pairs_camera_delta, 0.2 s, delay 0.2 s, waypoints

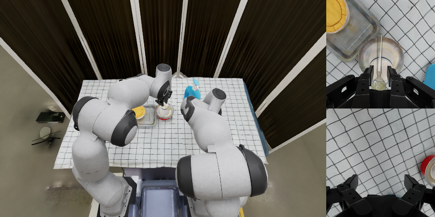R 210 79 1063, -14 45 88, -88 -46 10, 85. L 6 -38 1147, 1 52 85, 74 -58 35, 26. Camera 1114, 0 -52 -85

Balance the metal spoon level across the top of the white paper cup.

R: position x=-1 y=+0 z=+0 rotation rx=+0.1 ry=+0.1 rz=+0.0 grip=+1 | L: position x=+0 y=-1 z=-1 rotation rx=+0.1 ry=-0.4 rz=-0.5 grip=+1
